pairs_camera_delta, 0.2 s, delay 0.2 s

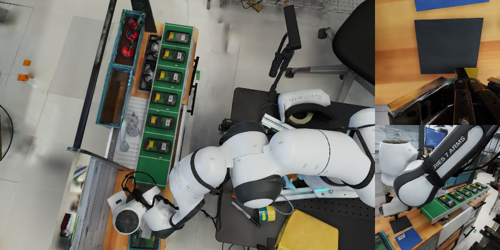R -242 351 1205, -18 20 96, -24 94 -24, 1. Camera 1291, 0 -25 -97

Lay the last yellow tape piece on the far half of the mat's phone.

position x=+39 y=+67 z=-41 rotation rx=-0.3 ry=-1.0 rz=-7.6 grip=-1
